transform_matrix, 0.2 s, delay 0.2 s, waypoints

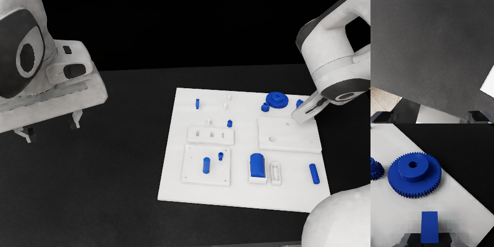R 588 -384 23, 38 32 -87, 65 -76 0, 11. L 332 191 257, 0 -1 -100, 33 -94 1, 58. Camera -121 3 710, 70 -6 -71, -8 -100 0
right matrix: 0.654 0.654 0.380 0.588 0.569 -0.756 0.324 -0.384 0.499 0.004 -0.867 0.023; gripper: 0.011
left matrix: 0.943 0.334 0.002 0.332 0.334 -0.943 -0.006 0.191 0.000 0.007 -1.000 0.257; gripper: 0.058

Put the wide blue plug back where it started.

right matrix: 0.646 0.669 0.367 0.587 0.581 -0.743 0.332 -0.383 0.495 -0.001 -0.869 0.022; gripper: 0.000
left matrix: 0.943 0.333 -0.002 0.334 0.333 -0.943 -0.007 0.190 -0.005 0.006 -1.000 0.256
